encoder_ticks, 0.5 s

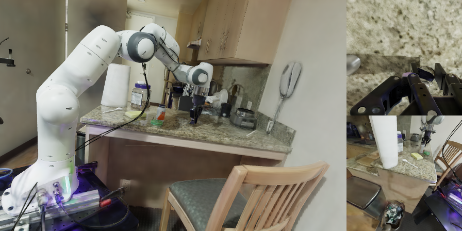R joints -12 33 6 -81 -3 113 -108, 705 -88 35, -1 0 -100, -98 -19 1, 29. Camera -195 -659 345, 74 61 -27, 66 -73 16
1916,2427,2115,1130,2012,3332,825,29

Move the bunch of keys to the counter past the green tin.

1910,2440,2118,1126,2012,3355,807,0
